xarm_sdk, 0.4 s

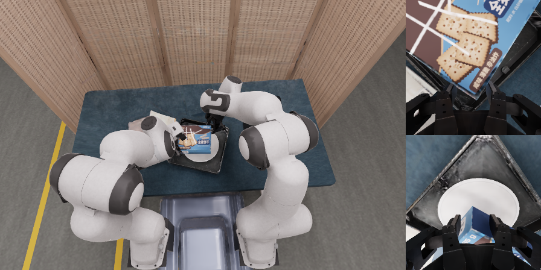R 502 -48 119, -19 31 -93, -84 -54 -1, 43. L 379 119 114, 9 -24 -97, -85 -52 5, 43. Camera -126 -23 1209, 47 1 -88, -1 -100 -2
right.set_servo_cartesian([501.8, -48.1, 119.0, -179.7, 21.1, -57.2])
right.set_gripper_position(427)
left.set_servo_cartesian([379.1, 119.5, 114.2, 177.3, -14.6, -57.8])
left.set_gripper_position(432)

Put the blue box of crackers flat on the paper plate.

right.set_servo_cartesian([485.5, -72.0, 108.3, -181.0, 22.9, -58.0])
right.set_gripper_position(430)
left.set_servo_cartesian([402.7, 93.7, 104.4, 178.9, -16.0, -56.7])
left.set_gripper_position(427)
